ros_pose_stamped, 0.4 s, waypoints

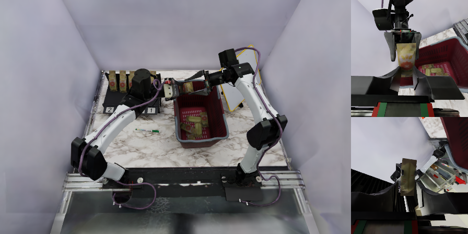R 317 -32 373, -4 94 -33, -72 -26 -65, 52. L 319 -6 355, 19 -98 -6, -83 -12 -54, 31. Camera -170 39 957, 50 -1 -87, -1 -100 0
right_pose: {position: {x: 0.3173, y: -0.0322, z: 0.3733}, orientation: {x: -0.757, y: 0.306, z: 0.241, w: 0.525}}
right_gripper: {position: 0.0524}
left_pose: {position: {x: 0.3191, y: -0.0059, z: 0.3551}, orientation: {x: 0.407, y: -0.605, z: 0.630, w: 0.268}}
left_gripper: {position: 0.0307}

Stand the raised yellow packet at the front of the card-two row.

right_pose: {position: {x: 0.3268, y: -0.0723, z: 0.3633}, orientation: {x: -0.796, y: 0.253, z: 0.187, w: 0.517}}
right_gripper: {position: 0.0517}
left_pose: {position: {x: 0.3297, y: 0.0339, z: 0.3451}, orientation: {x: 0.443, y: -0.579, z: 0.634, w: 0.258}}
left_gripper: {position: 0.0260}
